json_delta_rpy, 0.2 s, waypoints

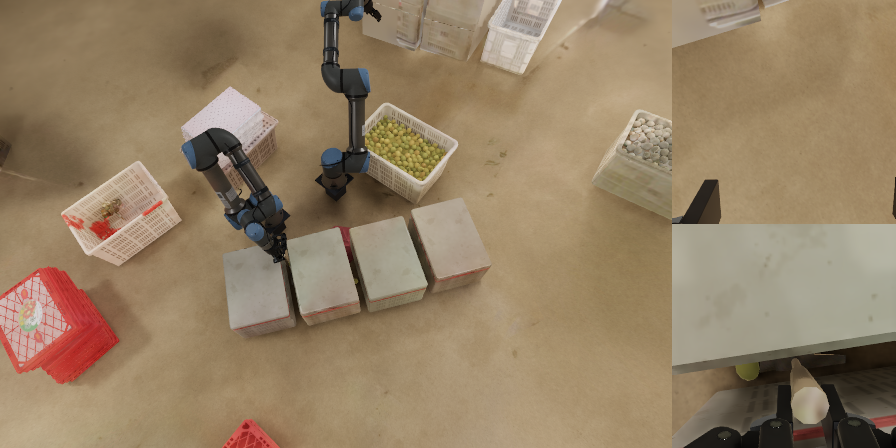R 290 -281 238, 17 20 -97, 89 -45 6, 17. L -530 865 610, -9 49 -87, 99 15 -1, 87. Camera 1175 -363 2165, -41 19 -89, 54 84 -7

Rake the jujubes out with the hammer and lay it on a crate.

{"right": {"position": {"x": -15.8, "y": 5.4, "z": -0.9}, "rotation": {"roll": 0.5, "pitch": 0.7, "yaw": 0.0}, "grip": 0.00}}
